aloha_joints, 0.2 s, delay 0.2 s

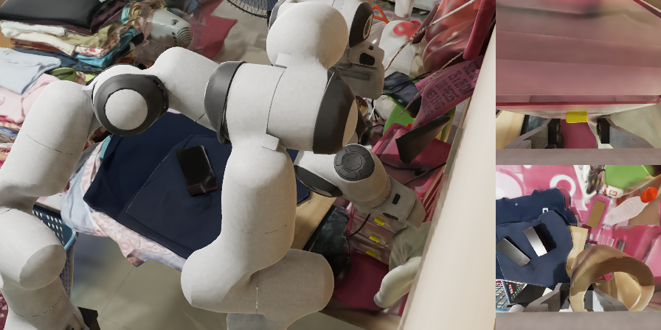R joints 11 1 -18 -114 0 99 45, 491 -297 345, -27 4 -96, -14 -99 0, 14. L joints -30 43 -43 -95 71 139 -43, 330 -438 202, 42 -28 -86, -39 -91 11, 43. Camera -580 -341 1228, 68 15 -72, 22 -98 0
[-0.522, 0.749, -0.745, -1.665, 1.231, 2.420, -0.752, 0.55, 0.185, 0.012, -0.321, -1.997, 0.004, 1.729, 0.782, 0.19]

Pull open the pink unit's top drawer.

[-0.519, 0.737, -0.746, -1.675, 1.228, 2.418, -0.753, 0.55, 0.185, 0.012, -0.321, -1.997, 0.004, 1.729, 0.782, 0.10]
